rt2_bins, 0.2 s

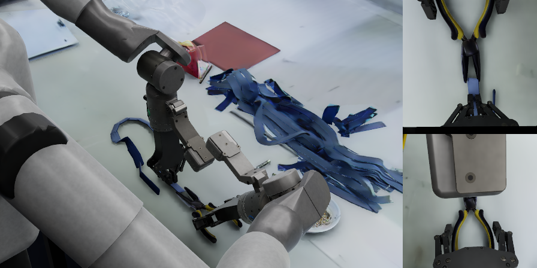R 382 -116 28, 4 71 -71, 100 -6 0, 71. L 388 20 14, -1 -9 -100, -100 5 0, 5. Camera -169 -706 871, 51 58 -63, 75 -66 0

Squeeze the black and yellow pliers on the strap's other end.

0 128 128 124 128 128 128 0 127 123 128 128 128 128 255
